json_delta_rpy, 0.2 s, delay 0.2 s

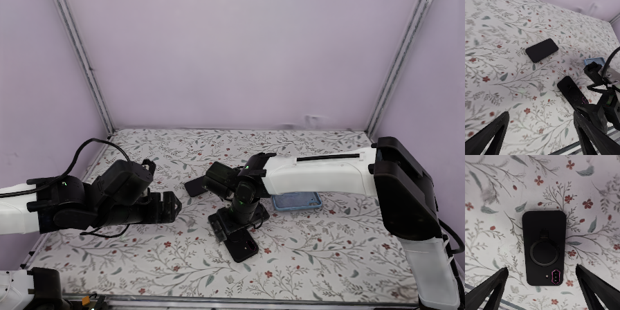R 211 9 56, 18 14 -97, 50 -87 -4, 94. L 206 191 148, 62 -31 -73, -14 -95 28, 95. Camera -178 3 643, 76 2 -64, 2 -100 -1

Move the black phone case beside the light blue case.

{"right": {"position": {"x": 1.3, "y": 2.9, "z": -4.0}, "rotation": {"roll": -0.3, "pitch": -0.3, "yaw": 0.0}, "grip": 1.00}}
